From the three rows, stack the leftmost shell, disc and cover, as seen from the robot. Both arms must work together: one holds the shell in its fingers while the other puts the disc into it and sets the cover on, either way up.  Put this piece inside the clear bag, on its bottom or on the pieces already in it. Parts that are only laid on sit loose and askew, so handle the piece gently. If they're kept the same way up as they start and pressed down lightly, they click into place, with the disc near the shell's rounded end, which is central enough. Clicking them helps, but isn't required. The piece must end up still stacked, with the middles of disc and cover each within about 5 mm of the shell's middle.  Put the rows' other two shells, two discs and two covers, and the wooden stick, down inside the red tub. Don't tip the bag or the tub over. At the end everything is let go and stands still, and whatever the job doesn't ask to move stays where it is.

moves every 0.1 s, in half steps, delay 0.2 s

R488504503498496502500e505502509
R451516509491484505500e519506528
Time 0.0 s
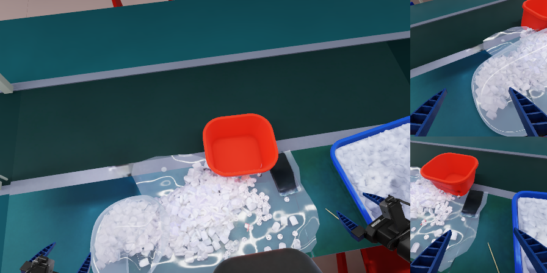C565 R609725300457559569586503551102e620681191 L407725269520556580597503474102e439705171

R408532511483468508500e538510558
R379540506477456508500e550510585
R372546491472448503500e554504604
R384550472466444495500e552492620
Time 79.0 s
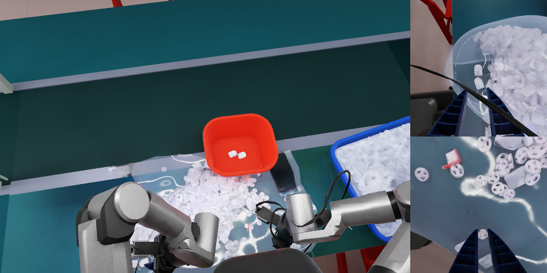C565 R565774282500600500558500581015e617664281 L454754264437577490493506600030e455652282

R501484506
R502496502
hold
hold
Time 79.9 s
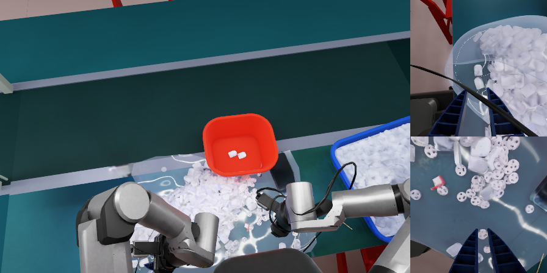C565 R564762306502599514569489571015e616657283 L454754264437577490493506600030e455652282

R475374648531528511500e485458513
R488442561514512505500e491482505
R499488512
hold
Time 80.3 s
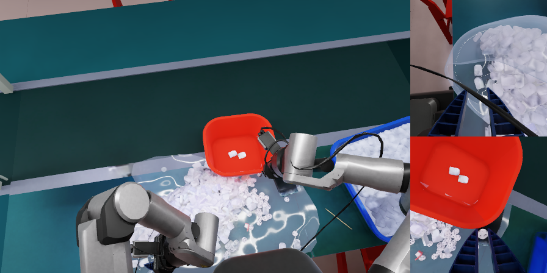C565 R559738338500594535583480552015e612649286 L454754264437577490493506600030e455652282

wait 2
R497504506e496502502
R484516520499504506500e487512511
R466532539501506512500e476528518
R454550554503508514500e463542524
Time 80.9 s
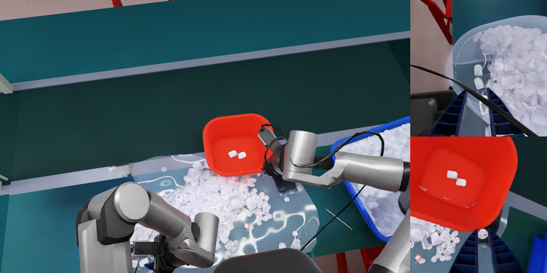C565 R557739340499594535585482550015e610651288 L454754264437577490493506600030e455652282

R445564565502510516500e451552527
R443574569502512516500e443560526
R447582567505512515500e439566522
R450584559505512515500e438566516
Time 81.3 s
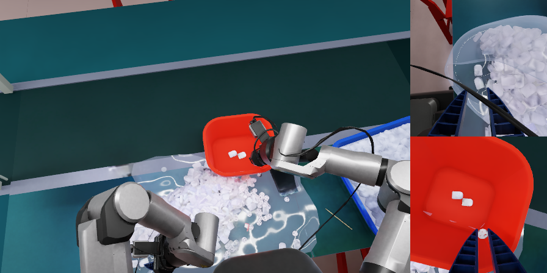C565 R547751353491592538590491543015e602660292 L454754264437577490493506600030e455652282

R457584548505512513500e439564508
R466576539505510511500e443558502
R473566527503508508500e452550499
R482550520504506504500e462538496
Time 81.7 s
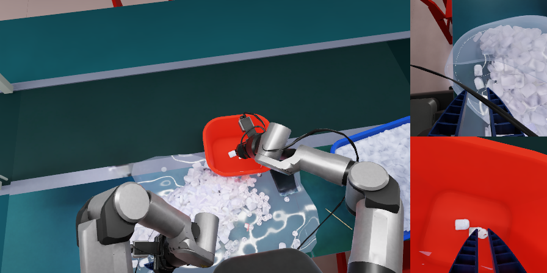C565 R537767364485589543593498536015e590671295 L454754264437577490493506600030e455652282

R489530511e476524498
R494512503e490508499
hold
hold
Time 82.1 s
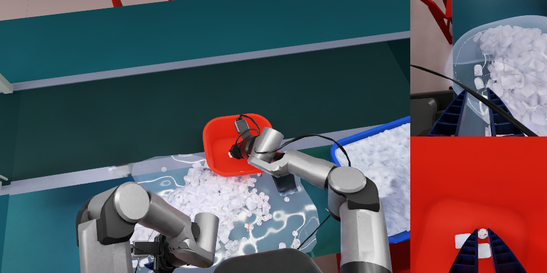C565 R535774367485588544594499533015e584677294 L454754264437577490493506600030e455652282

hold
hold
hold
hold
hold
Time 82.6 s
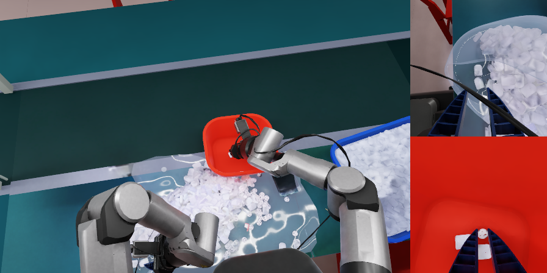C565 R535774367485588544594499533015e584677294 L454754264437577490493506600030e455652282

R500498500500500502514
R500496500500500502510
R502496500500500500505
R504498500
hold
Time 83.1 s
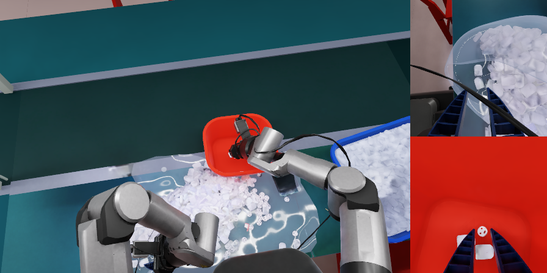C565 R534774367484588544594500534025e584677294 L454754264437577490493506600030e455652282

R504500500
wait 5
R502494500500498498500e502496500
R502482498503486494500e510486503
R504462498505472486500e519470506
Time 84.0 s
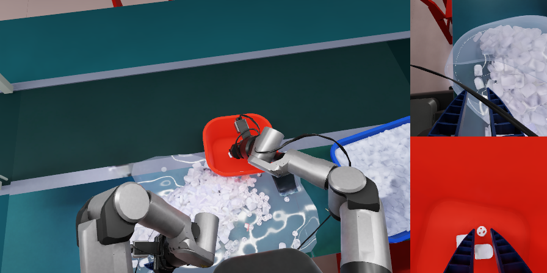C565 R535774367485588544594500534025e585676295 L454754264437577490493506600030e455652282

R509448495508460481500e527456507
R513436487509450475500e536444506
R522430478509444471500e542436502
R528426467509438469500e547428497
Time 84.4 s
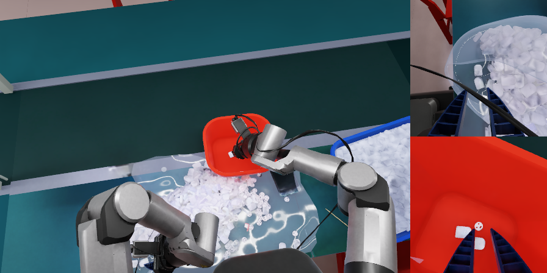C565 R537764365484589544579485559025e591668295 L454754264437577490493506600030e455652282

R537428456508436465500e549426491
R544432444506436464500e550426485
R545438436503438466500e548430479
R547446432501442466500e545436472
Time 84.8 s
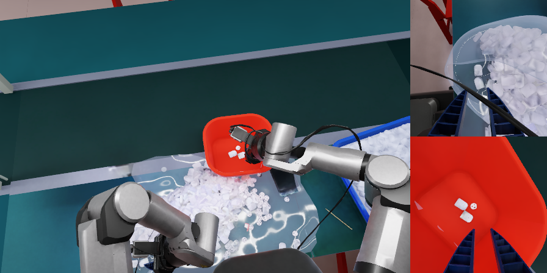C565 R544749356486590542537466586025e600655293 L454754264437577490493506600030e455652282

R543452430499446470500e541444470
R539460434498452476500e537452470
R534470443500462480500e531462471
R525480456499472486500e522472478
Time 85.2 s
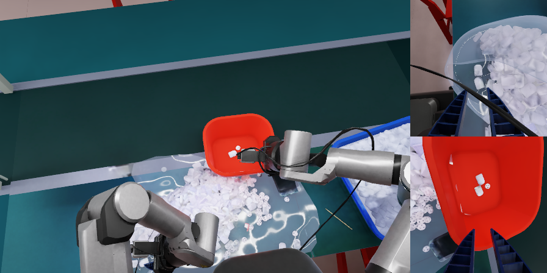C565 R553740342491592537492462592025e609643288 L454754264437577490493506600030e455652282

R513488473499484492500e513484487
R505494490500494498500e505494494
hold
hold
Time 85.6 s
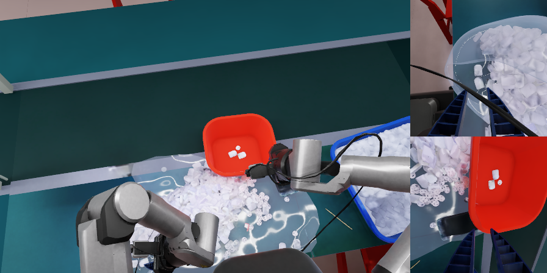C565 R557737336493593536477464590025e612639285 L454754264437577490493506600030e455652282

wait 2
R510520483496492496500e502504500
R541572436487474485500e510516497
R573624373474454475500e521532490
R592648312462440474500e528540485
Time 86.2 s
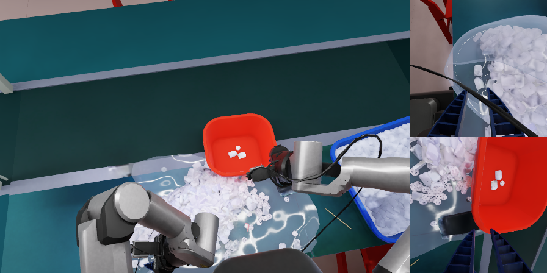C565 R560742331494594533467467588025e614640284 L454754264437577490493506600030e455652282

R588634284458438480500e530538481
R575598295459448488500e526532481
R545554358472466495500e518520486
R518520440488488499500e507508493
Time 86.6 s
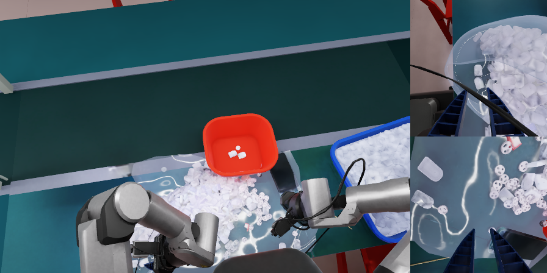C565 R576768292500600505428496569025e618646281 L454754264437577490493506600030e455652282

R504504484
hold
hold
hold
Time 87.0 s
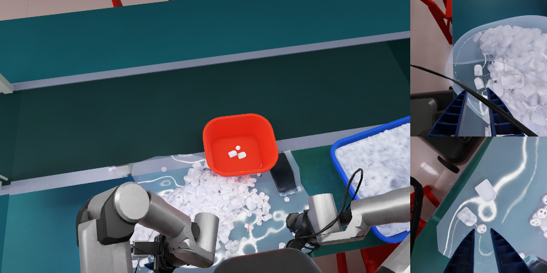C565 R579771284500600500424500565025e620649280 L454754264437577490493506600030e455652282

hold
R500506500
R500512500
R500510500
R498510500e511524489
R498512500e516528486
R502512498
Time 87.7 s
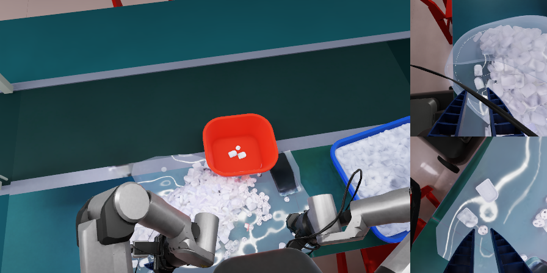C565 R578773285500600500423500564025e620650280 L454754264437577490493506600030e455652282

R502510500
R502508502
R498504500e509516491
Re509514491
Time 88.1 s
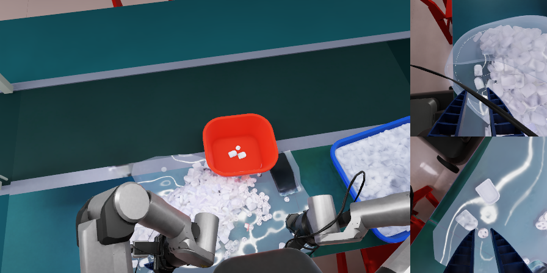C565 R579774285500600500424500565025e622654278 L454754264437577490493506600030e455652282

R498502498500502500484
R500502498500500500484
R498502500500500500491
R498502500500500500495
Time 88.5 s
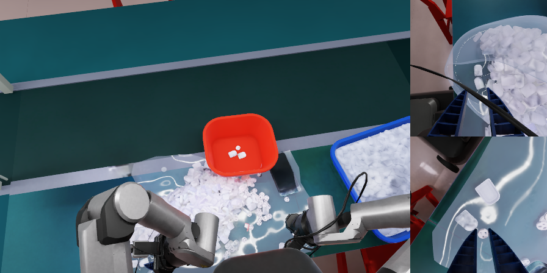C565 R579775285500600500424500565015e623655277 L454754264437577490493506600030e455652282

R498502500500500500495
R498502500500500500494
R498490500500500500504
R498478500
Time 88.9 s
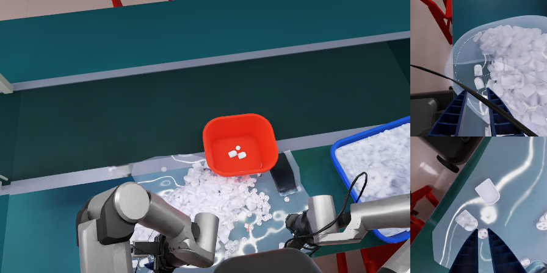C565 R579775285500600500424500566015e623654277 L454754264437577490493506600030e455652282

R500474502
R500484504e514502483
R500494502e511508487
hold
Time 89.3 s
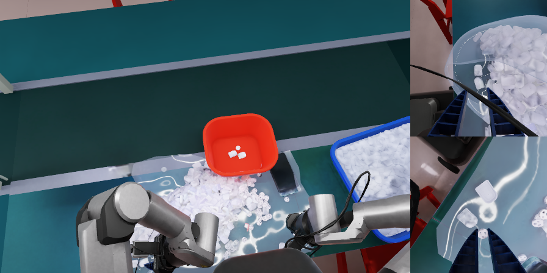C565 R579771285500600500424500565015e624653276 L454754264437577490493506600030e455652282

hold
hold
hold
hold
hold
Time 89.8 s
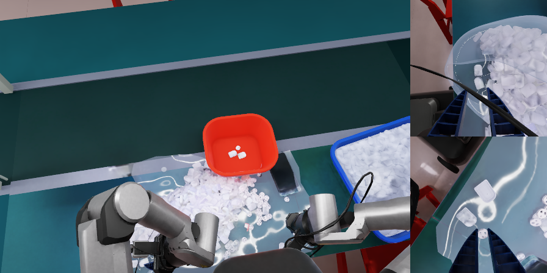C565 R579771284500600500424500565015e625654275 L454754264437577490493506600030e455652282

hold
R501494532504508498500e495498506
R495472612517534494500e479494524
R473432700531564493500e457490546
R439388739536580504500e442482556
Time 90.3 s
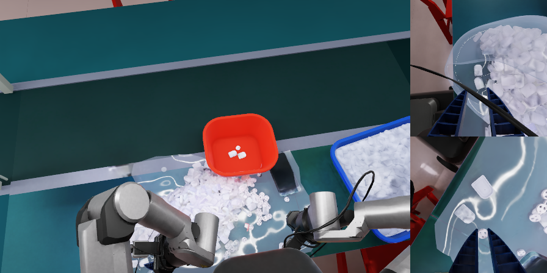C565 R580769293503600504433500574015e622653277 L454754264437577490493506600030e455652282

R413358720533584515500e436474554
R409358666524572521500e441472544
R430398595514544518500e461480528
R468456539505516509500e483490510
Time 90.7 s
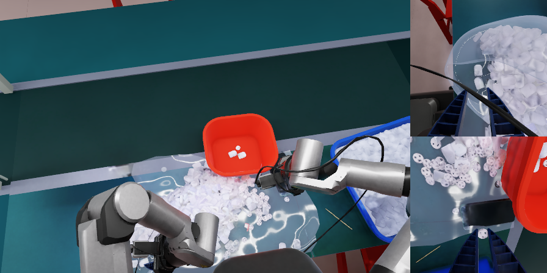C565 R566744334504598521488480597015e613650286 L454754264437577490493506600030e455652282

R491492509
hold
hold
hold
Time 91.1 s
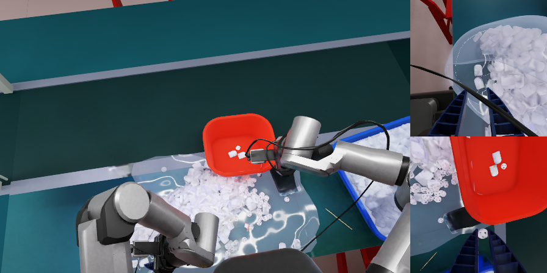C565 R562738339503597523496477597015e609648289 L454754264437577490493506600030e455652282

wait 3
R491504507502502502500e498504502
R469516527505512511500e487520511
R440534552510528523500e474540517
R418550570511540533500e462560522
R406564575508548541500e452578521
